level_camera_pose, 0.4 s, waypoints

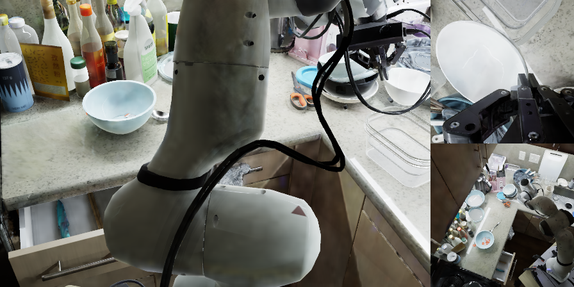R 398 610 1012, 41 91 2, -87 38 32, 5. Camera 784, 0 63 78, 100 0 0
R599652503541591502413538532005

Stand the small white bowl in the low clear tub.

R599651480528594482423533555000
